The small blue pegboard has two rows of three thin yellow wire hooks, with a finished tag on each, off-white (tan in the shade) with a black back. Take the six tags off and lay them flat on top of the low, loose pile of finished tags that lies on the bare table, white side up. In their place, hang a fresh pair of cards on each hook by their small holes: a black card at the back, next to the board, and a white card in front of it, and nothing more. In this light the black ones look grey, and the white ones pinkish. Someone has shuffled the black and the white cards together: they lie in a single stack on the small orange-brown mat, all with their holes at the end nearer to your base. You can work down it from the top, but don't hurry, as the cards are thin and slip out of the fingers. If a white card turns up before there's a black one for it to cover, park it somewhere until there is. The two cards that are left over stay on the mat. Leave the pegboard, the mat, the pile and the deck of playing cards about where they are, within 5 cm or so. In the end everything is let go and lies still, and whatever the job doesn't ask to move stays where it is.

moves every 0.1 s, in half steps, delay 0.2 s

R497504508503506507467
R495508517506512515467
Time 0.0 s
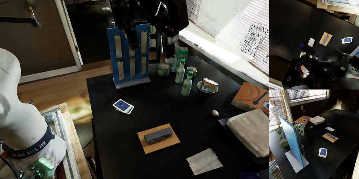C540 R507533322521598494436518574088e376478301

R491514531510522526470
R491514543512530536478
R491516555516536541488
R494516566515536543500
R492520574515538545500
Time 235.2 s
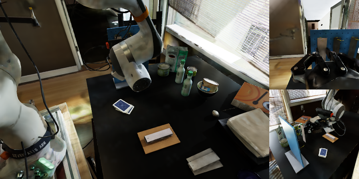C540 R477578440470500595595500530030e447475339

R502504511
R502504511
R502504511
R502506512
R502506512
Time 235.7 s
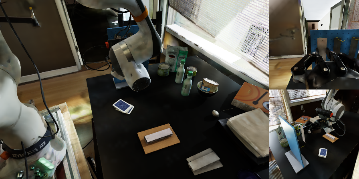C540 R477577441470499595595500530030e447475339

R502508514
R501510516
R501512518
R501512518
R501512516
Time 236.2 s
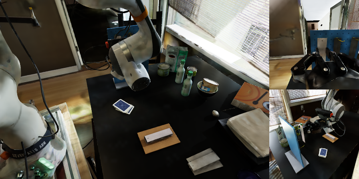C540 R477577441471499596596500529030e447475339

R502510514
R502510514
R502508512
R503506509
R503504505
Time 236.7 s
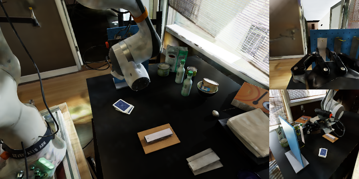C540 R476578442470499595595501530030e447476340

R504502501
R503502496
R501502496
R501502496
R501500496
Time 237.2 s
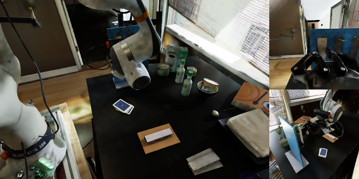C540 R477579444470500595595500530030e448476340

R501500496
R504502501500504500490
R507504505
R504504511
R501504518
R497504522
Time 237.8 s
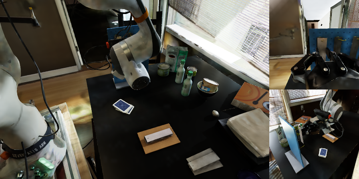C540 R477579444471500596596499529030e448476341

R494502525
R492500525500498500490
R490498523
R493498517
R494500511
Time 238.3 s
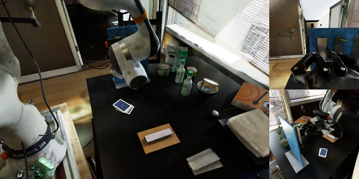C540 R476579447472500596596499528030e448476341

R497500508
R499500506
R499500506500498500514
R499500506500498500512
R499500506500498502512
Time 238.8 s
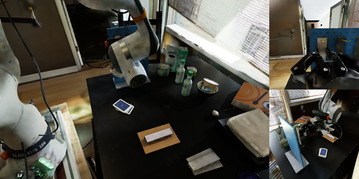C540 R475579448471499596596499529030e448477342

R497502504500498502506
hold
hold
hold
hold
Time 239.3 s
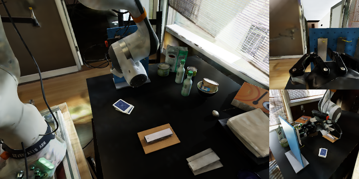C540 R475579449470499596596499530042e449477342

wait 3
R504498488498500500520
R507498479498500500520
R510498461500500500517
R511496445500498500508
R513498429497492493500
